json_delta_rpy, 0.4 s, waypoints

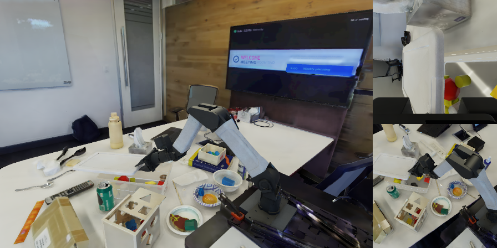R 567 174 132, 83 24 -50, -43 -28 -86, 18. Camera -168 566 649, 68 -66 -33, -69 -73 3

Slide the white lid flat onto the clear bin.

{"arm": {"position": {"x": 1.3, "y": 0.4, "z": 10.8}, "rotation": {"roll": 0.0, "pitch": -0.7, "yaw": 0.0}, "grip": 0.00}}
